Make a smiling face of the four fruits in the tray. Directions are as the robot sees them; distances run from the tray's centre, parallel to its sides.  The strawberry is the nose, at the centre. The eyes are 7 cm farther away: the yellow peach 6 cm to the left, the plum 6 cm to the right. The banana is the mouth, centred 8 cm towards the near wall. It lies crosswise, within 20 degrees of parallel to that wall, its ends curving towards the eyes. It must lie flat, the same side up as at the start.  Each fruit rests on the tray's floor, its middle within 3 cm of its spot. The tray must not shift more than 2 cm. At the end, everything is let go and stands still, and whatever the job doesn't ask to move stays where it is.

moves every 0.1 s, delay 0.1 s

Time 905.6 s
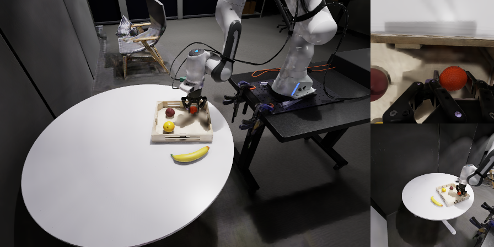C543 R508671458499600500600501504044e572514478

R509484502
R512488502500501497490
R513489502500501497490
R510490502
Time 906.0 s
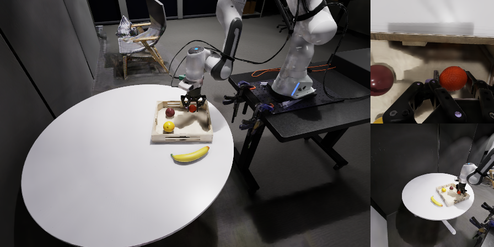C543 R508669458498600500600502505044e573512478

R507491502
R504494501
R502498500
hold
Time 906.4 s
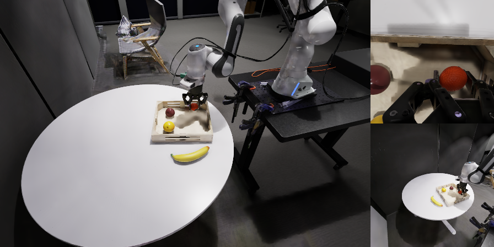C543 R510666459500600501600500504044e575509479

R499502498
R498502498
R498502499
R498502499
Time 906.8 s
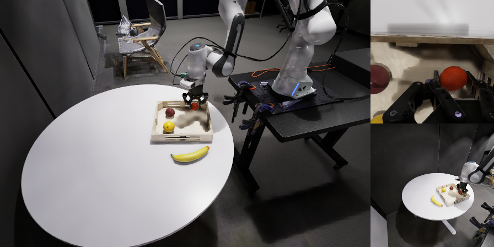C543 R511666458500600500600500503044e576509479

R498502500
R498502500
R498502500
R498502500
R492499493
R487496487
R473496472
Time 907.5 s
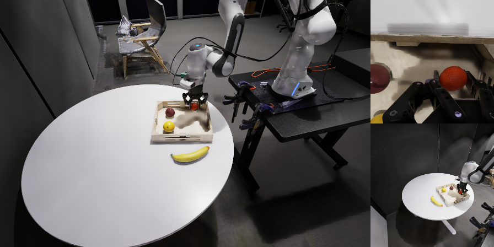C543 R510666458500600500600500503044e575509479

R462498458
R456502452
R455505451
R464512463
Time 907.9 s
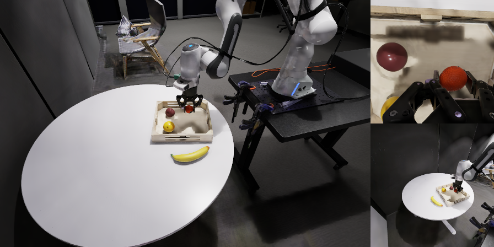C543 R501663447500600500600500506044e574512475

R471516475
R481526488500503500490
R488533496500503500490
R492530500501503500490
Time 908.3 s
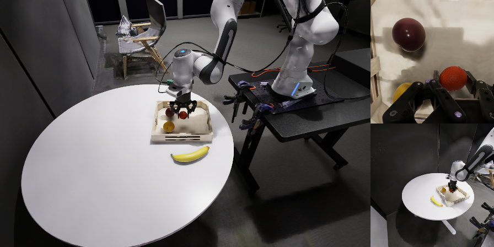C543 R495666438500600499600500507044e570518472

R493525501501503500490
R492516501501503502490
R491510501501502502490
R492506501502502503490
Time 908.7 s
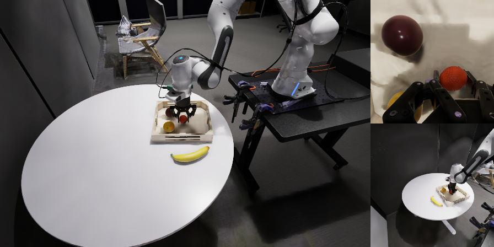C543 R495672438502600499600498506044e567522472

R492504501502502503490
R493504501502502503490
R493504501502502502490
R494505501501502502518
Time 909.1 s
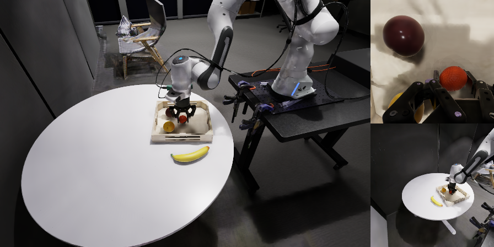C543 R494672438502600499600498505044e567523471

R495505501501501502518
R497504501501500502518
R499502501500500501511
hold
